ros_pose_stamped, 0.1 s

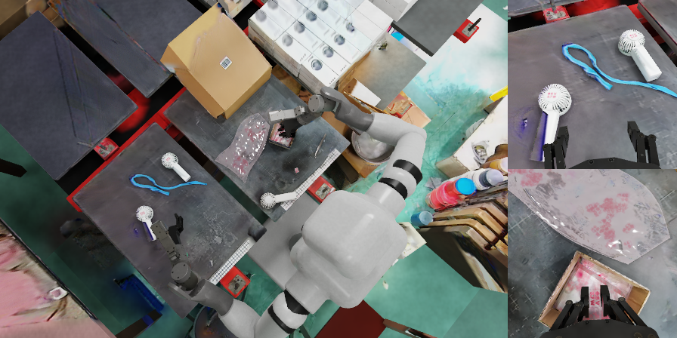R 394 -228 47, 29 41 -87, 81 -58 0, 14. L 462 319 107, 77 -24 -59, -29 -96 1, 72. Camera 177 160 1357, 15 -15 -98, -74 -68 0
right_pose: {position: {x: 0.3943, y: -0.2280, z: 0.0472}, orientation: {x: -0.860, y: -0.441, z: -0.229, w: 0.119}}
right_gripper: {position: 0.0141}
left_pose: {position: {x: 0.4625, y: 0.3194, z: 0.1073}, orientation: {x: 0.883, y: -0.129, z: 0.445, w: 0.071}}
left_gripper: {position: 0.0724}

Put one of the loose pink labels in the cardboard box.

right_pose: {position: {x: 0.3932, y: -0.2278, z: 0.0367}, orientation: {x: -0.861, y: -0.440, z: -0.227, w: 0.119}}
right_gripper: {position: 0.0144}
